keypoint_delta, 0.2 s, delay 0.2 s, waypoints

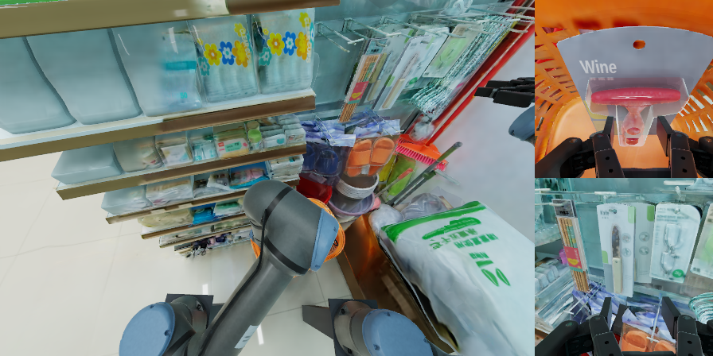R 576 267 465, -52 34 79, 84 0 55, 53. L 249 968 272, 45 86 25, 51 -1 -86, 46. Camera 1602, 0 83 56, 100 1 0

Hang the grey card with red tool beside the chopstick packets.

R500500500497501497504501502 L506511503498501505501501497
